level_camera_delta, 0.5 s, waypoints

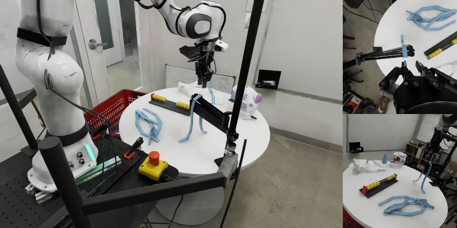R 146 386 863, -2 100 0, -35 0 94, 38. Camera 687, 0 54 84, 100 0 0

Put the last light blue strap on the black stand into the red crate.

R496538482501484498499
